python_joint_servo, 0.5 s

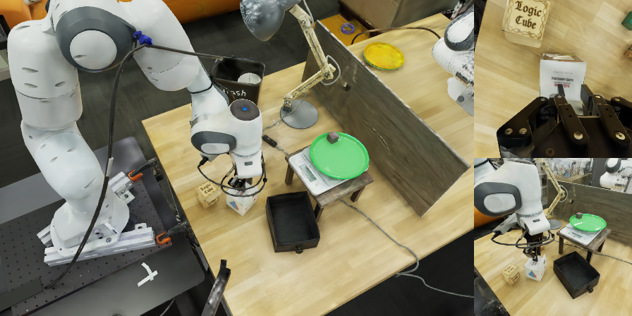R joints 10 14 -20 -150 17 165 39, 417 -105 108, 1 0 -100, 92 39 1, 30. Camera 110 -613 1103, 27 50 -82, 88 -48 0
arm.servo_j([0.173, 0.251, -0.356, -2.626, 0.298, 2.871, 0.683])
arm.gripper.move(0.030)

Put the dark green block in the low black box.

arm.servo_j([0.263, 0.231, -0.267, -2.524, 0.146, 2.748, 0.452])
arm.gripper.move(0.054)
